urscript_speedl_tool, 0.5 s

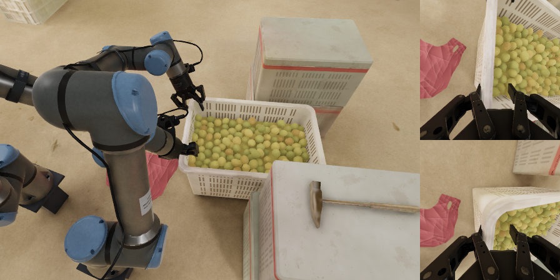R -58 787 703, 38 88 -30, 92 -40 -1, 57. L -78 784 481, 36 88 30, 92 -38 0, 57. Camera 1073, 0 82 57, 100 0 0

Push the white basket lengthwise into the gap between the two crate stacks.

speedl(in_tool([0.004, -0.020, 0.001, 0.02, 0.00, -0.01]), a=5) # right
rq_move(91) # right
speedl(in_tool([-0.004, -0.019, 0.010, 0.03, 0.00, 0.01]), a=5) # left
rq_move(91) # left
